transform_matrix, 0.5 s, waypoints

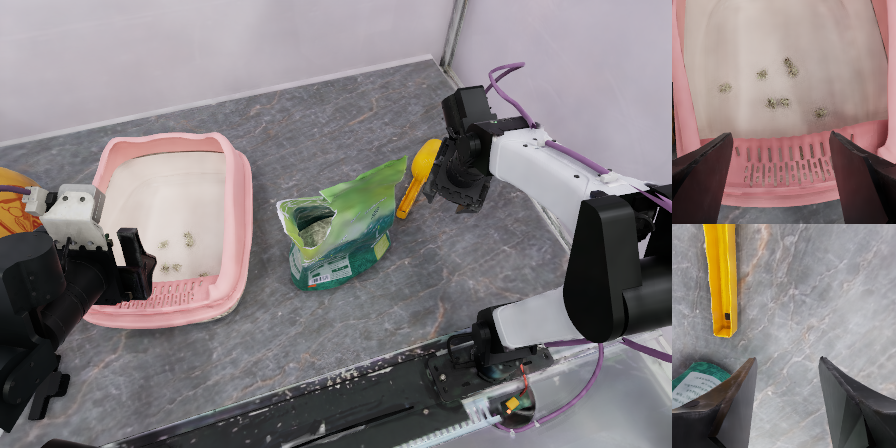R 276 -339 92, 40 -22 -89, -63 -77 -10, 48. L 259 195 191, 84 -30 -46, -33 -94 0, 70. Camera -119 -2 745, 52 -16 -84, -30 -95 0
right matrix: 0.664 -0.633 0.397 0.276 -0.603 -0.768 -0.217 -0.339 0.442 -0.095 -0.892 0.092; gripper: 0.048
left matrix: 0.435 -0.331 0.837 0.259 -0.148 -0.944 -0.296 0.195 0.888 0.005 -0.460 0.191; gripper: 0.070

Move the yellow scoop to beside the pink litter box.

right matrix: 0.659 -0.688 0.304 0.345 -0.629 -0.726 -0.279 -0.304 0.413 -0.008 -0.911 0.043
left matrix: 0.435 -0.331 0.837 0.259 -0.149 -0.943 -0.296 0.195 0.888 0.004 -0.460 0.191
